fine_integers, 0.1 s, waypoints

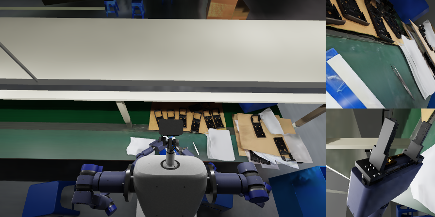R 300 -74 160, 67 74 -2, -1 -2 -100, 81. L 381 -6 116, 58 -78 -26, -40 -54 74, 82. Camera -94 32 1398, 52 0 -85, 1 -100 0
30022,-7378,16009,-15116,5785,-5714,8100,38093,-635,11570,19366,-612,9240,8167

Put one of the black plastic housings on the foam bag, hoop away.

30028,-7380,16007,-15129,5820,-5710,8200,49367,1955,11080,23274,-3376,10837,8198
